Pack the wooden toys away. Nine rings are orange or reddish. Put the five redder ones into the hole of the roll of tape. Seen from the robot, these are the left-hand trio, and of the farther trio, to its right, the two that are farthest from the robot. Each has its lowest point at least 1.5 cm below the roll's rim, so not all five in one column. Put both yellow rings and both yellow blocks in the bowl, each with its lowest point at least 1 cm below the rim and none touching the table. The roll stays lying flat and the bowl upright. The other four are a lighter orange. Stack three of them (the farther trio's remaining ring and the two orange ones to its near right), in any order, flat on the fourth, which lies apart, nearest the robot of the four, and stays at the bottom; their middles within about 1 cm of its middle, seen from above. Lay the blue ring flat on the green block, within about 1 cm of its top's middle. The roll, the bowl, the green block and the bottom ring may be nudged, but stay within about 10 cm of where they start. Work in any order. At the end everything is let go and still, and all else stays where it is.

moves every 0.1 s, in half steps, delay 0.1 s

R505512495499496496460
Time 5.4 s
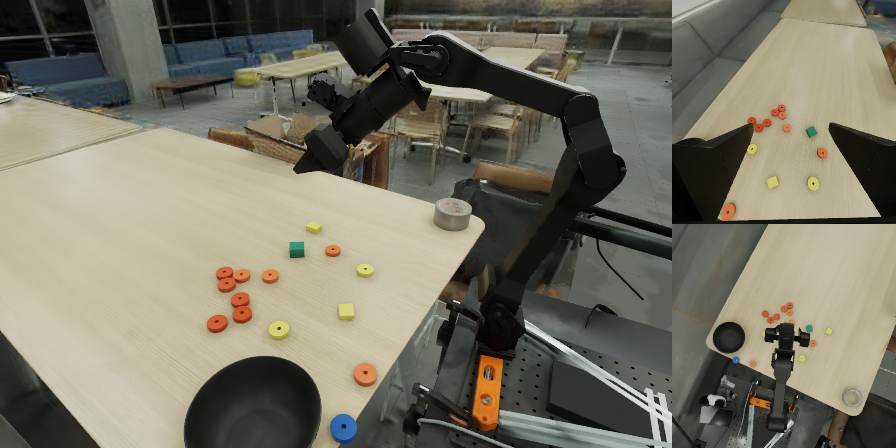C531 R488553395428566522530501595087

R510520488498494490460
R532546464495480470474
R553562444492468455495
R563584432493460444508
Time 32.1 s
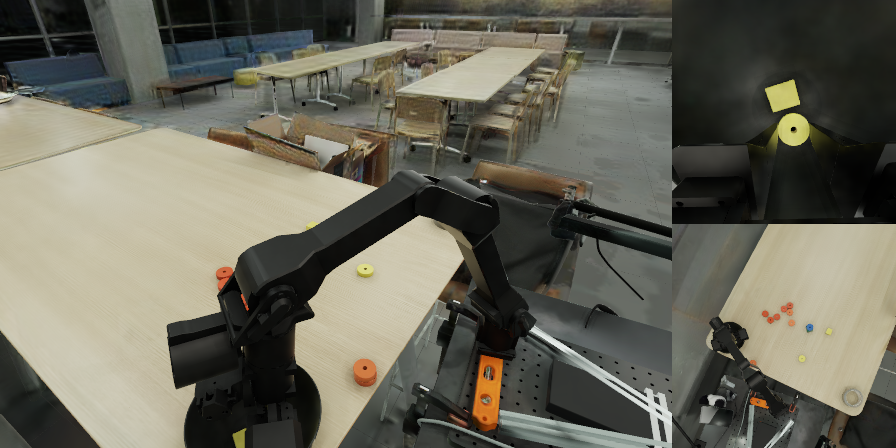C531 R479620321492600498480500598031

hold
hold
R500500500500500500519
R500500500500500500519
R500480500500500500518
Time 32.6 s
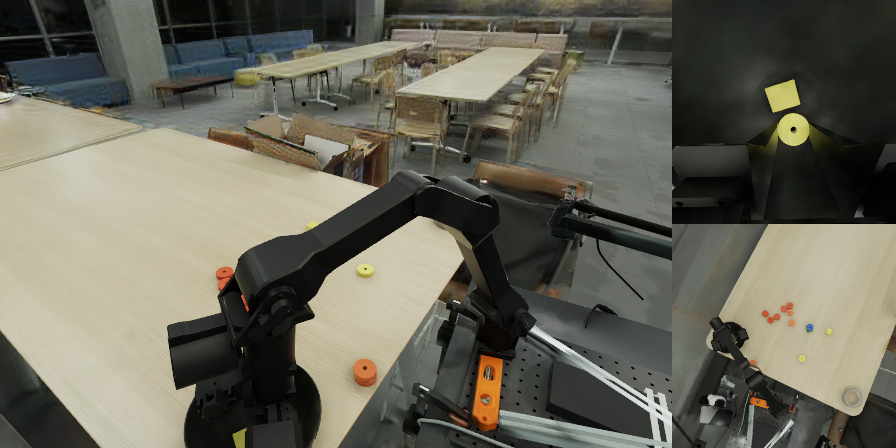C531 R479621321492600498480500598049

R502460500
R493432515498502502500
R483412529499504504500
R459418566498508511500
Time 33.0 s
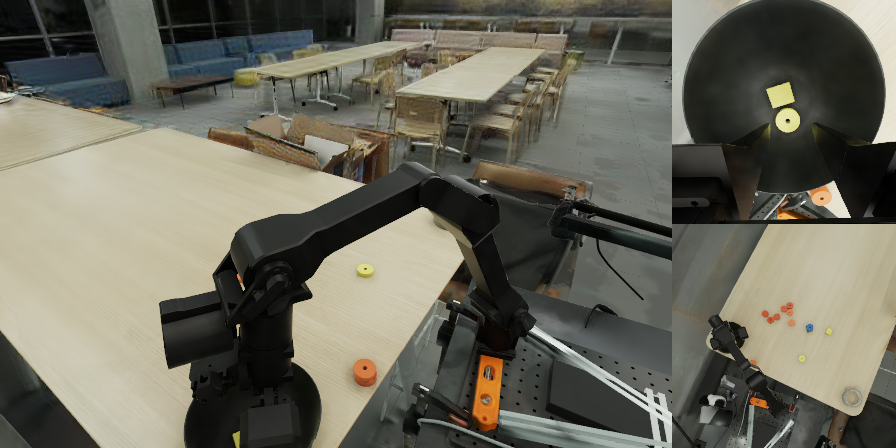C531 R476609324491600498482501598049

R441432591498512514500
R424464612499514516500
R419484619499514518500
R419510619499514518500
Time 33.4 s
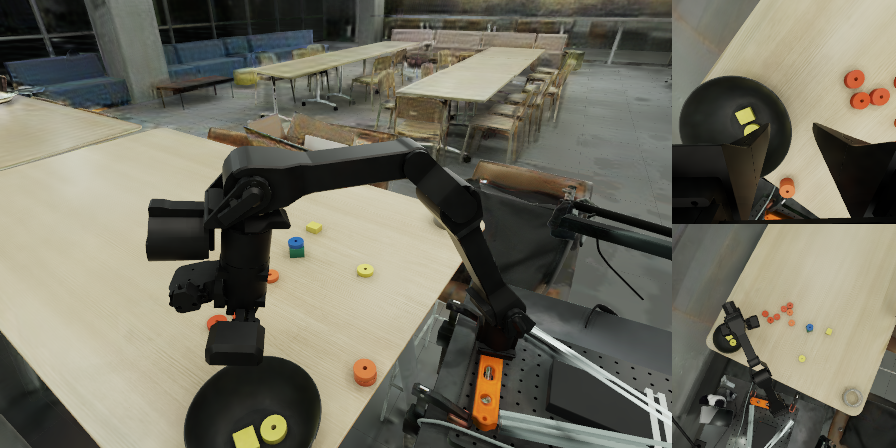C531 R465600341481598498490500599049

R417520620499514518500
R427550606501512516500
R435572592500510514500
R457568558499506508500
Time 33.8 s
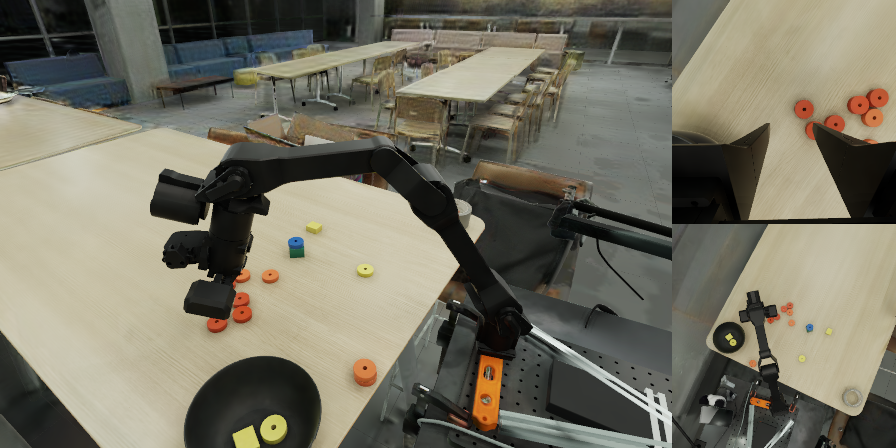C531 R449606365470595500500500600049

R477554530501504504500
R493526507
R498510500
hold
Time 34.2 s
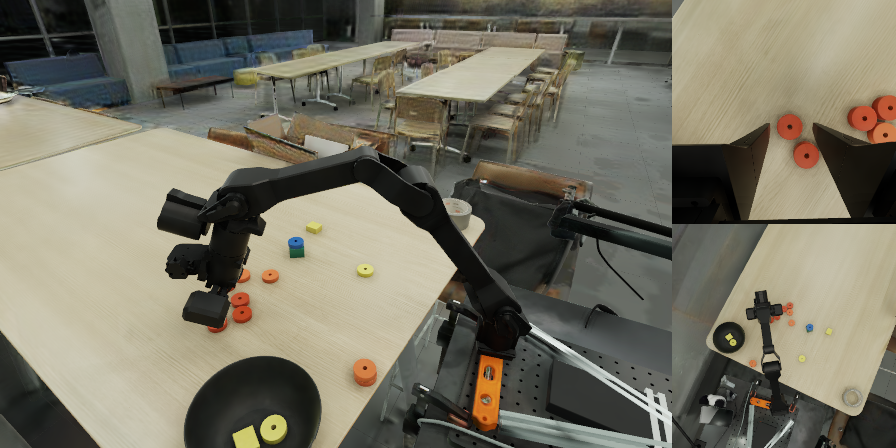C531 R445616370467594500502500600049

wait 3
R500514500
R498526502
R498534500
R500530500
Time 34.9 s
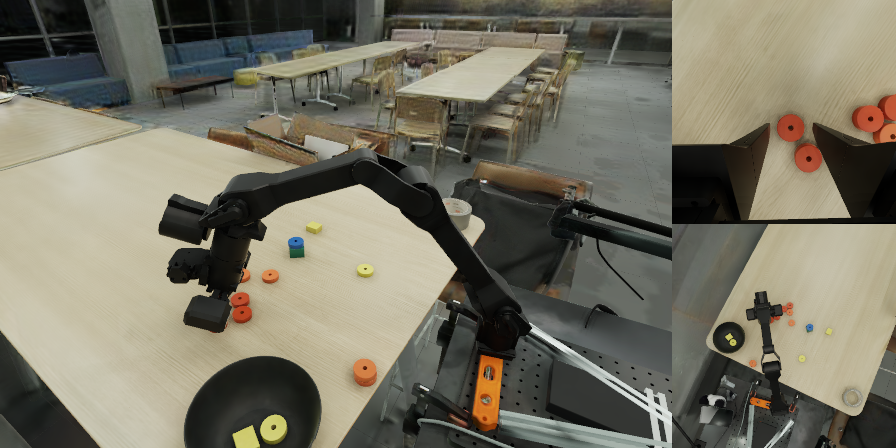C531 R445619370467594500502500600049

R500522500
R500514500
R500506500
hold
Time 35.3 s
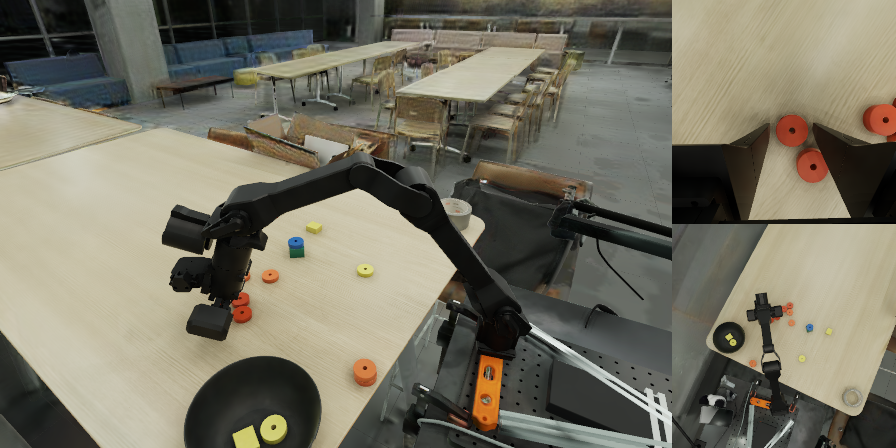C531 R445623370467594500502500600049

hold
hold
R498500500500498500460
R500500500500498500460
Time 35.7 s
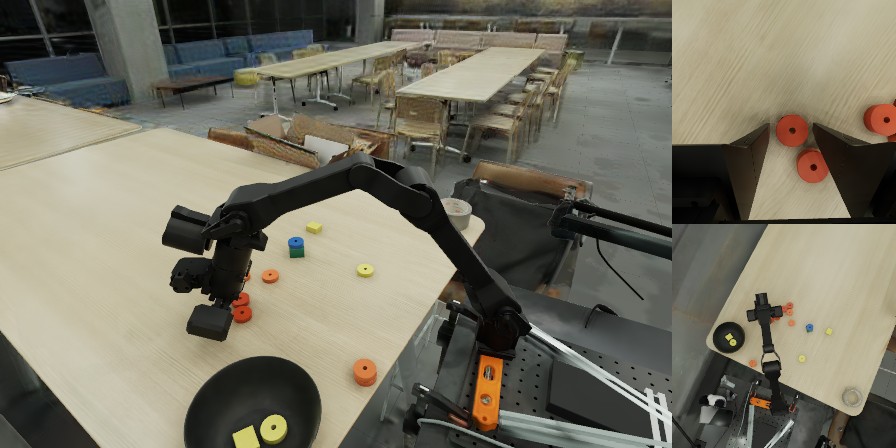C531 R445623370467594500502500600042

R500498500500500502466
R500500500500500500469
R500480500498500500469
R502460500500500500469
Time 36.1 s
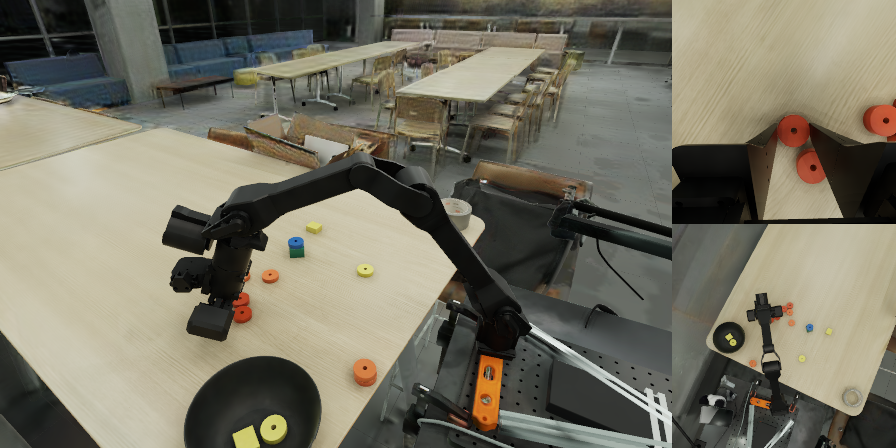C531 R445622370467594500502500600031

R516434509500504500490
R528416520500508498490
R560430542499520494490
R590452562499532492490
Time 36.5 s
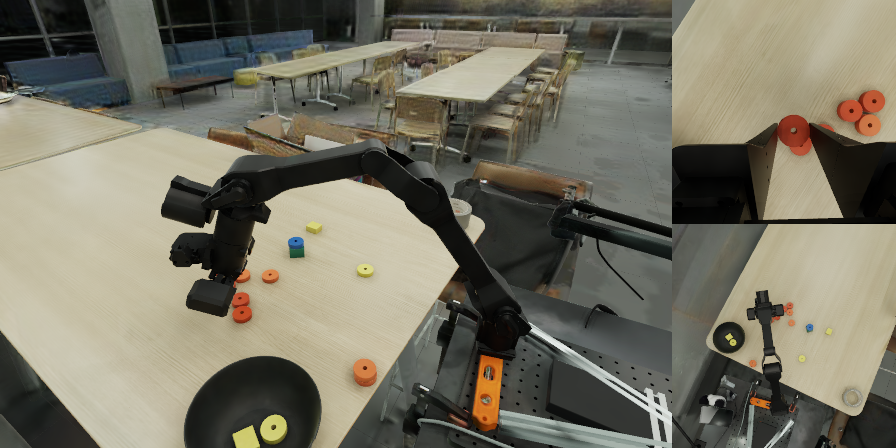C531 R449609373468595501505501600031

R609482577499538492490
R615498582498540490490
R620506583496540490490
R620504585496540490490
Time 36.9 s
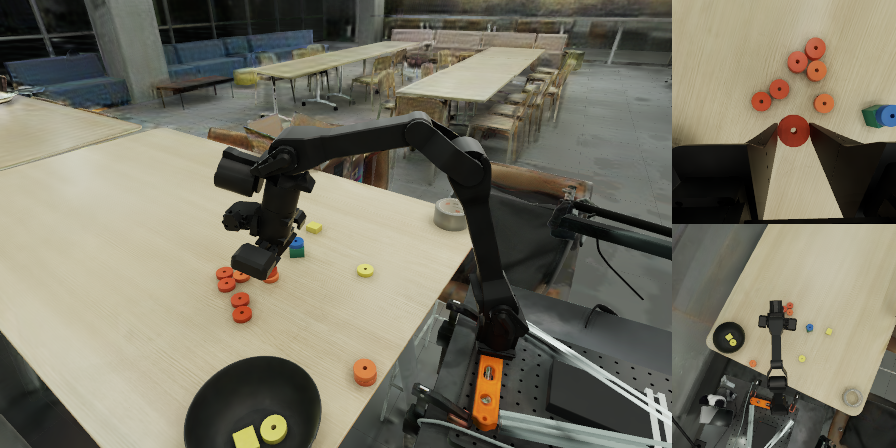C531 R471605388475597508531500595031

R622504583496540490490
R620502583494542491490
R619502581495542493490
R620502583495540493490
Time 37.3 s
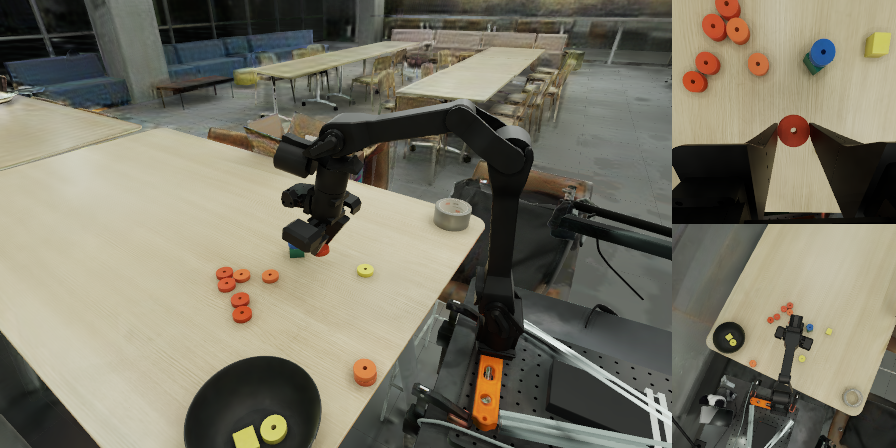C531 R498605407485598511560500580031

R619504581493540493490
R621502581493542493490
R621502581493540493490
R619500581493540493490
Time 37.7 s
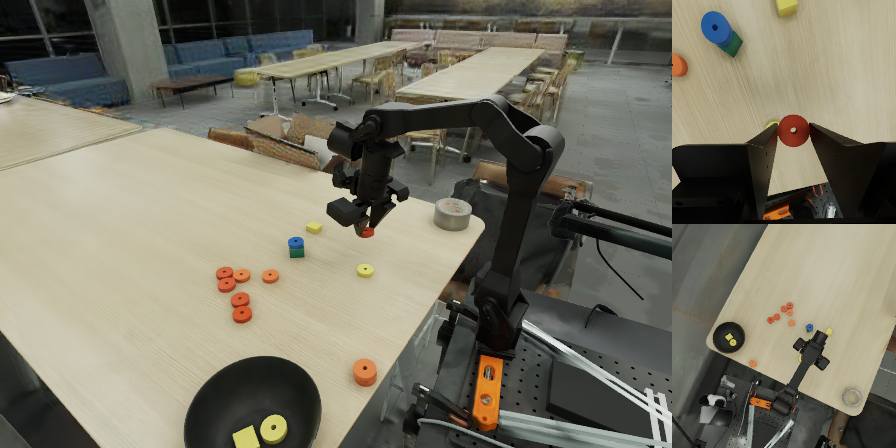C531 R519605422492599510579500562031

R619502581491540493490
R619500579491540495490
R619500579491540497490
R619500581491540497490
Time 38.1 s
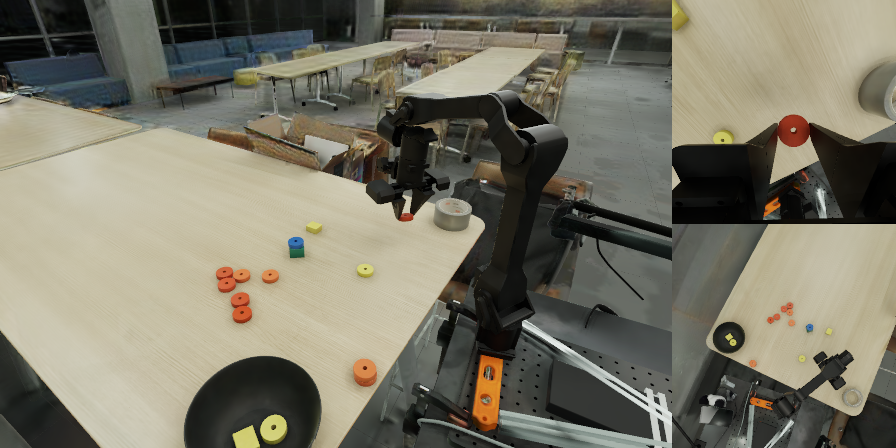C531 R543605438498600505593500537031

R619500581491540497490
R619498581491540497490
R606498571491536497490
R592500563494532499490
